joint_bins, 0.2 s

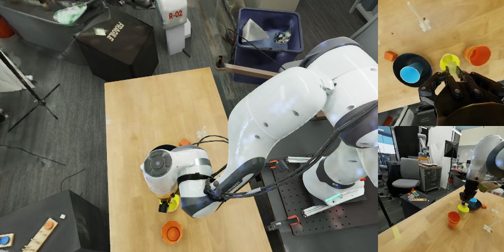R joints -7 28 7 -117 -7 145 20, 597 4 129, 0 0 -100, 25 97 0, 28. Camera 546 222 1006, -6 -50 -86, -99 11 0

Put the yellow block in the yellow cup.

129 135 127 128 126 135 129 0
